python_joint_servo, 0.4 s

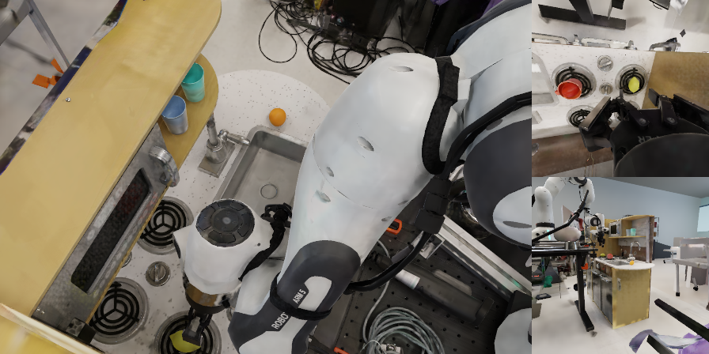R joints -4 38 18 -130 -4 174 6, 523 184 143, 9 22 -97, -15 97 20, 58. Camera 346 291 1045, 20 -40 -89, -89 -45 0
arm.servo_j([-0.067, 0.661, 0.321, -2.267, -0.073, 3.037, 0.111])
arm.gripper.move(0.058)

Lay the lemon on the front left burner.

arm.servo_j([-0.103, 0.665, 0.352, -2.281, -0.066, 3.054, 0.080])
arm.gripper.move(0.057)
